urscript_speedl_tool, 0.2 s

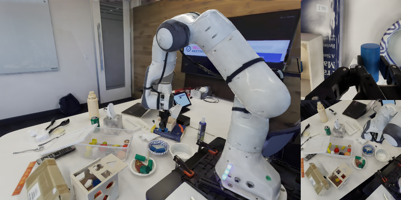R 111 533 916, 7 99 15, -39 16 -91, 30. Camera 650, 1 33 94, 100 -3 0

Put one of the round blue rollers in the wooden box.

speedl(in_tool([-0.005, -0.122, -0.027, 0.07, -0.04, 0.03]), a=5)
rq_move(255)
